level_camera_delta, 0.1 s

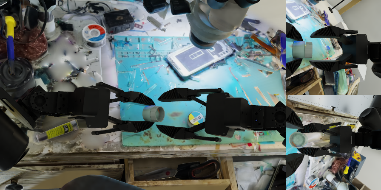R 146 761 440, -86 45 23, 1 -43 90, 48. L 119 788 452, 95 29 13, -1 43 -90, 31. Camera 872, 12 84 53, 99 -14 0

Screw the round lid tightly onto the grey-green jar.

R515493499498501491501 L500500501500499500469
